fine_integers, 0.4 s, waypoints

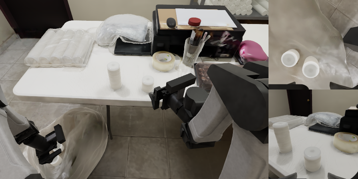R 393 -79 47, 85 51 -10, 52 -86 -1, 67. L 233 448 -294, 11 -17 -98, -83 -56 0, 74. Camera -19 -16 514, 67 5 -74, 7 -100 -1
39303,-7925,4713,-20141,-5468,-18223,6685,23312,44811,-29408,26811,-14225,2757,7379

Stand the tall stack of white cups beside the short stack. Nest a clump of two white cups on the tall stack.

39273,-7930,4685,-20150,-5467,-18213,6839,22308,44337,-31691,26518,-14402,2418,7379
